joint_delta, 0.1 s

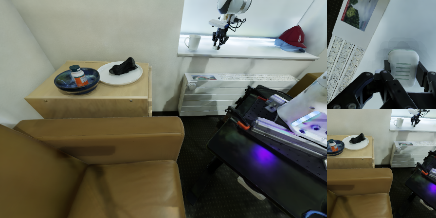R joints -37 52 0 -79 -1 132 67, 587 -439 36, 0 -1 -100, 97 -24 1, 42. Camera 157 572 353, 47 -50 -72, -69 -73 5

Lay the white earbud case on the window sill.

R499536500542501485499460
